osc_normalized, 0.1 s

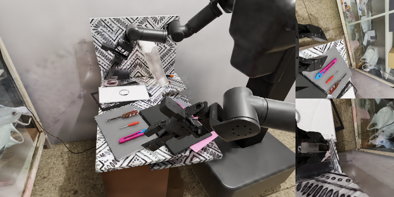R 628 -481 133, 46 -18 -87, -25 -96 7, 23. L 578 193 202, 61 -37 -70, -43 -90 9, 50. Camera 715 617 708, -26 -77 -58, -95 32 0

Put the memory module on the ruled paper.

[-0.002, -0.002, -0.004, 0.000, 0.000, 0.000, 0.78, 0.000, 0.000, 0.000, 0.000, 0.000, 0.000, 0.07]
